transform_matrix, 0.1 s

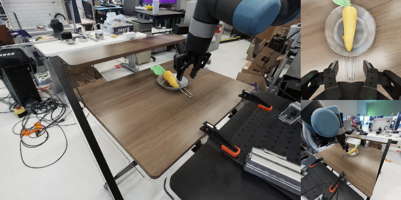R 531 14 85, 18 -5 -98, -27 -96 0, 50. Camera 223 466 339, 61 -55 -58, -65 -76 4
matrix: 0.945 -0.274 0.175 0.531 -0.270 -0.962 -0.049 0.014 0.182 -0.001 -0.983 0.085; gripper: 0.050

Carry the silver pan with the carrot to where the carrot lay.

matrix: 0.928 -0.274 0.250 0.497 -0.265 -0.962 -0.072 0.026 0.261 0.000 -0.965 0.087
